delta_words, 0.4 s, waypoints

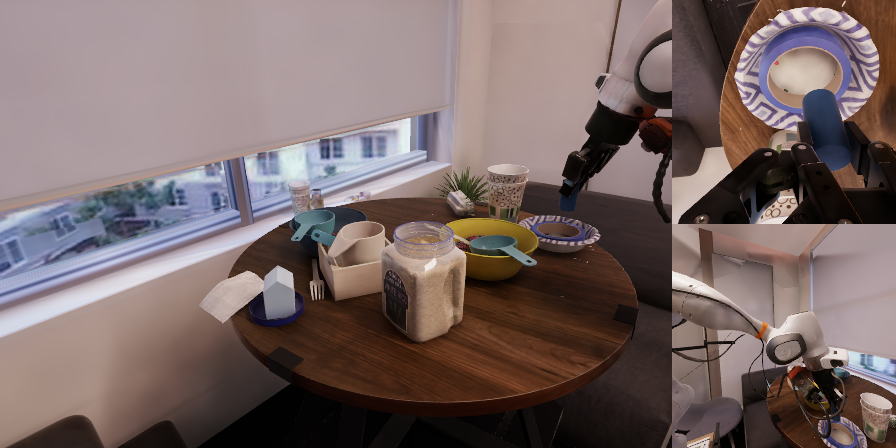R 444 263 748, -21 93 32, -83 0 -55, 29. Camera 393, -3 38 93, 100 7 0

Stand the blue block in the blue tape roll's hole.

R right 3 down 11 away 11 tipnear 1 ccw 1 close 29
